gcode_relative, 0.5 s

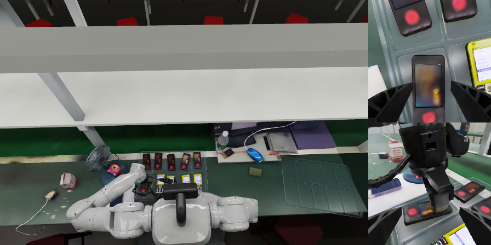R 247 149 103, 48 81 -35, 86 -51 0, 79. L 305 225 45, 15 -5 -99, -25 -97 1, 64. Camera -135 3 1391, 55 -4 -83, -6 -100 1

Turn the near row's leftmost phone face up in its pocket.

T1 G91 G1 X-1.5 Y0.6 Z0.4 A0.1 B-0.2 C0.7 S79.9
T2 G91 G1 X1.2 Y0.1 Z-0.8 A0.1 B0.3 C0.5 S64.3
